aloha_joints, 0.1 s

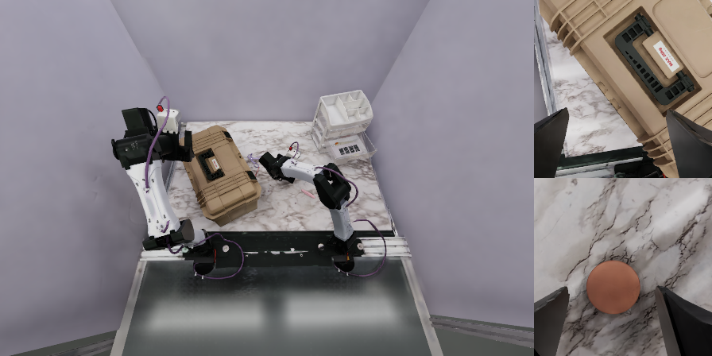R joints 44 120 86 -43 48 73, 381 -82 43, 61 -44 -66, -58 -81 0, 77. L joints 17 80 118 -85 19 19, 269 339 371, 70 -12 -71, -17 -99 0, 86. Camera -173 42 953, 49 -2 -87, -2 -100 1
[0.291, 1.398, 2.062, -1.491, 0.333, 0.329, 0.99, 0.766, 2.102, 1.504, -0.744, 0.845, 1.275, 0.88]

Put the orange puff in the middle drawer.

[0.291, 1.398, 2.062, -1.491, 0.333, 0.329, 1.00, 0.765, 2.108, 1.485, -0.663, 0.841, 1.253, 0.88]
